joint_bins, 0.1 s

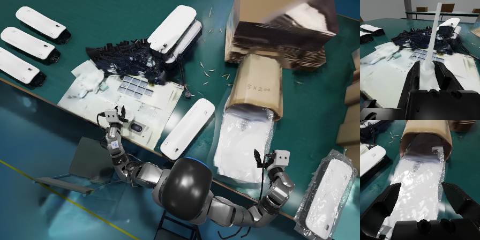R joints -17 -56 -34 -18 33 74 46, 296 -273 176, 72 33 -61, 38 -92 -6, 82. L joints 9 35 66 -21 -36 49 -15, 205 440 158, 87 41 -28, 43 -90 1, 26. Camera 72 48 917, 25 12 -96, 42 -91 0

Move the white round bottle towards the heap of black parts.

128 128 128 128 128 128 128 255 120 135 118 139 130 124 125 0
